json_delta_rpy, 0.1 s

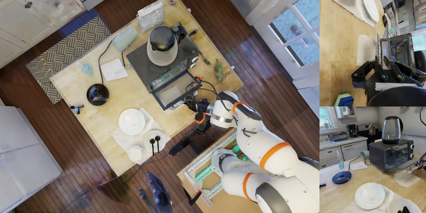R 464 -24 101, 74 38 -56, 62 -7 78, 28. Camera 493 142 1126, 3 -3 -100, -62 -78 1

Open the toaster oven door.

{"arm": {"position": {"x": -2.1, "y": 0.0, "z": -9.2}, "rotation": {"roll": -0.2, "pitch": -1.0, "yaw": 0.1}}}
